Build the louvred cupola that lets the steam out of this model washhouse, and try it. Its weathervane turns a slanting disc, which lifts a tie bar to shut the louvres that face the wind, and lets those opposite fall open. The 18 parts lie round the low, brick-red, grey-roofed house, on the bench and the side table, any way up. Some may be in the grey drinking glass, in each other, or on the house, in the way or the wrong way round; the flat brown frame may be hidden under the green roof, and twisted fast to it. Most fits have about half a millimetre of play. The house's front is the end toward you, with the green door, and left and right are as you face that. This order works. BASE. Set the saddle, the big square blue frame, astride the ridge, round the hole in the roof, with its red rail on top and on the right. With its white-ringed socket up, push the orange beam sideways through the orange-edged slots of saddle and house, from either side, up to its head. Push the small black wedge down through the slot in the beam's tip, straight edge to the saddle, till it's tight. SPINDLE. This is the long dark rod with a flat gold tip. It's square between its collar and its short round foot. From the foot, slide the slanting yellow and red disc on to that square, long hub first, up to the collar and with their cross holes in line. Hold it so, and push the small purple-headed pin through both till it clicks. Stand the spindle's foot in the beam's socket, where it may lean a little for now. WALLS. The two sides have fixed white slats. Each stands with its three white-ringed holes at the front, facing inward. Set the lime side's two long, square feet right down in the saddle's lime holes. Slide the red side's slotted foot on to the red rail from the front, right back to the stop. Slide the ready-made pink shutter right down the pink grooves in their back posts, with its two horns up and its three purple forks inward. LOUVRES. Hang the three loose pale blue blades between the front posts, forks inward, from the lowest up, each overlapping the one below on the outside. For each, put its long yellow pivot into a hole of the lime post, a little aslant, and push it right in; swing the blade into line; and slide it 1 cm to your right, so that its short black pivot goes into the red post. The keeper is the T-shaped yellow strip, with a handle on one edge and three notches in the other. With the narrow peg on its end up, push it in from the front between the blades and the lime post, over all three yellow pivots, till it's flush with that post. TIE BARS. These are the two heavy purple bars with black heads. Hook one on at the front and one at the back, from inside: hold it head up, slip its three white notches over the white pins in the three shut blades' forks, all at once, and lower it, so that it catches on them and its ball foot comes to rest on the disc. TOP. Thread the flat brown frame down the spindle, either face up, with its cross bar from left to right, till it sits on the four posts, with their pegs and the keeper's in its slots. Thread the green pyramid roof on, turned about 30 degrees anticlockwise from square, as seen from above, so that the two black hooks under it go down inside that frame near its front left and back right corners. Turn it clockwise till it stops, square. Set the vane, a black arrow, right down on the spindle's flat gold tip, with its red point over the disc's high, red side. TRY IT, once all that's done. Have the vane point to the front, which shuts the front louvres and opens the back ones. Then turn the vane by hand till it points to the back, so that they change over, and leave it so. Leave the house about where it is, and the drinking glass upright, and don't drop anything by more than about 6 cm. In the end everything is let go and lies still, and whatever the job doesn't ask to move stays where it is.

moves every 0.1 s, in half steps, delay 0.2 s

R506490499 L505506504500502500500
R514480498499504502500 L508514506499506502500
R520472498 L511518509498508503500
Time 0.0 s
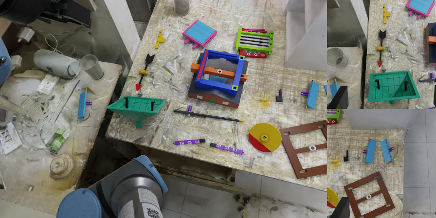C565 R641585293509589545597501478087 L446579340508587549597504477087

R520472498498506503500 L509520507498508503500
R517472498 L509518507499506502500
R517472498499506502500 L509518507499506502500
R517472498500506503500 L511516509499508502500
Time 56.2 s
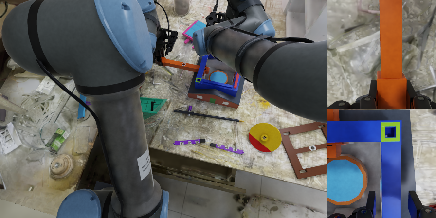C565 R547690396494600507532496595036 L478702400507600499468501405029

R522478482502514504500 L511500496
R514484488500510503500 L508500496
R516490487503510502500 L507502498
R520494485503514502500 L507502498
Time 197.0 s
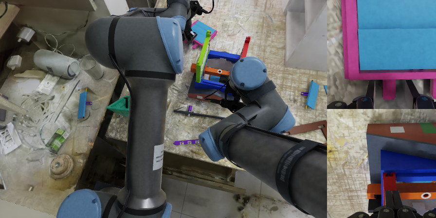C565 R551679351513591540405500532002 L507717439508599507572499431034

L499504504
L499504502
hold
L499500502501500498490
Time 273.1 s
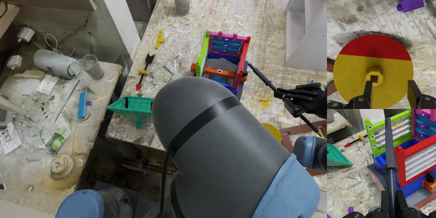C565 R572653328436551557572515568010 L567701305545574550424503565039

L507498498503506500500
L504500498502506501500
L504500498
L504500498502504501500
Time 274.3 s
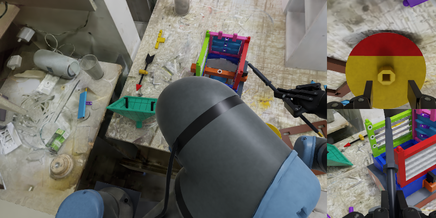C565 R572653328436551557572515568010 L570700304550572548431500573039

L503498500
hold
hold
hold
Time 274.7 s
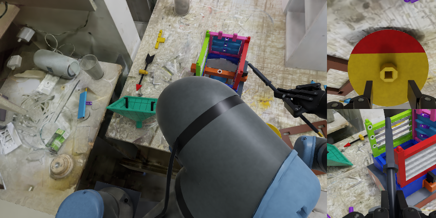C565 R572653328436551557572515568010 L571700303551571548433499574039

hold
L505506504
L507512508
L510516510
L510516510
L511512509
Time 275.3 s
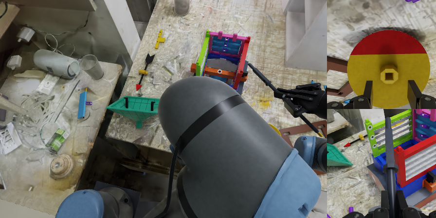C565 R572653328436551557572515568010 L572702304551572548433499574039

L508512509
L505510507
L505510507
L506506505
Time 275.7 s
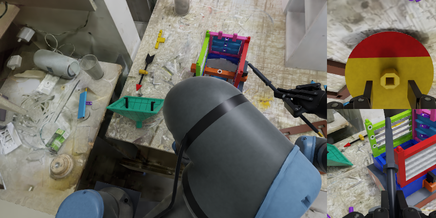C565 R572653328436551557572515568010 L573704306551572548433499574039

L506508505
L505506507
L505508507
L503506505
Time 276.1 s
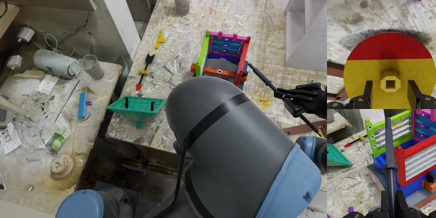C565 R572653328436551557572515568010 L574705306551571548433499574039

L505506504
L503504502500498500500
L505504504
L503504502
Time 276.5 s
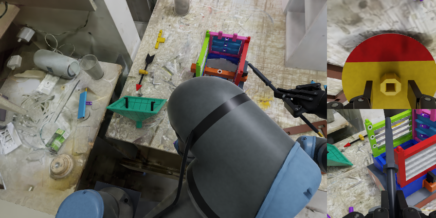C565 R572653328436551557572515568010 L575706307551571548433499574039

L503504502
L502504504
L502506504
L502506504
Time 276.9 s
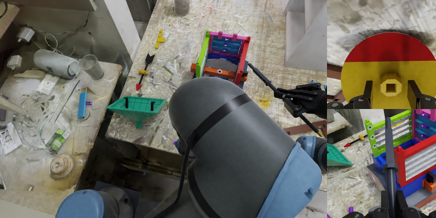C565 R572653328436551557572515568010 L576707308551571548432499573039

L503506502
L503504502
L503502502
hold
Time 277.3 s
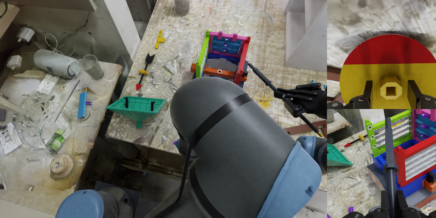C565 R572653328436551557572515568010 L576708308551571548432499573039

hold
L502502501500500500494
L502502501500500500494
L500502500500500500461
L500500500500500500466
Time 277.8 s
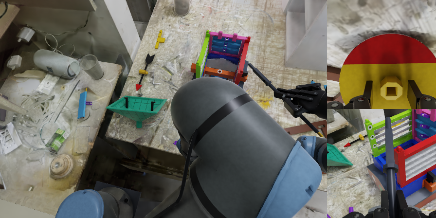C565 R572653328436551557572515568010 L576708308551571548432499573033

L500500500500500500467
L500500500500500500476
L500500500500500500476
L500500500500500500476
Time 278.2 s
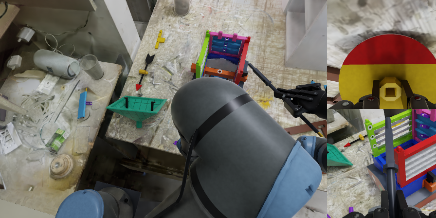C565 R572653328436551557572515568010 L576708308551572548432499573024

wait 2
L500488500
L500478500
L500460500
L500454500
L489442501496498502490
L475438503490496503490
L450426509481492508490
